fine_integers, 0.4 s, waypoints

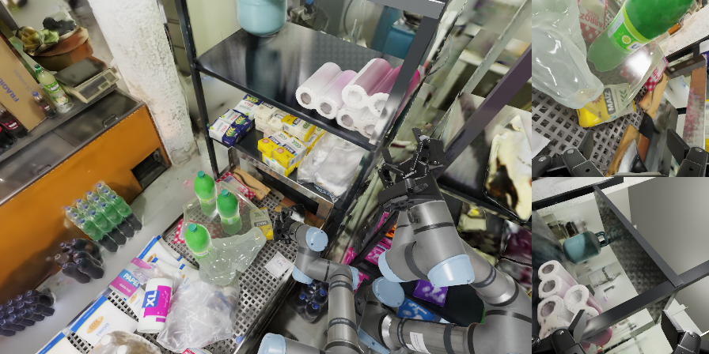R 239 -281 866, 72 -66 19, -41 -19 89, 88. L 508 -195 220, 68 -17 -71, 46 -65 60, 87. Camera 178 274 1341, 38 -45 -81, -76 -65 0
23928,-28074,86591,14272,2896,10408,8760,50821,-19516,22018,23582,9656,8414,8746

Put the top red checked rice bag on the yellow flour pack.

23926,-28077,86614,14269,2889,10415,8722,50431,-20383,21500,23408,9776,8446,8760
